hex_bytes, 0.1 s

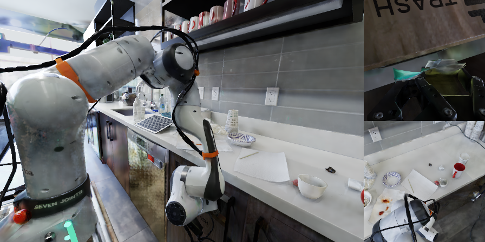R 143 507 643, 44 42 79, -74 -32 58, 58. Camera 289, 1 21 98, 100 -3 0

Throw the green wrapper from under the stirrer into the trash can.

7FF7FA8308037DF7FC729
